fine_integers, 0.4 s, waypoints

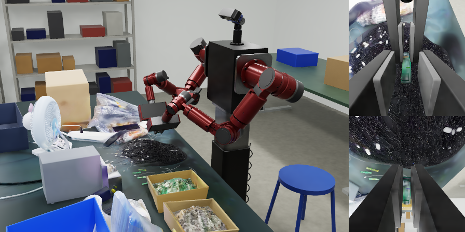R 408 -70 135, -1 53 -85, -100 0 1, 7. L 407 -38 148, 0 -74 -67, -100 0 -1, 21. Camera 945 1676 884, -32 -88 -34, -94 34 0
40801,-7010,13538,-19093,19060,5528,729,40743,-3834,14784,17258,-17334,7737,2131

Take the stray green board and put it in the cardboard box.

40807,-7007,13546,-19098,19058,5526,288,40742,-3850,14764,17239,-17335,7736,183
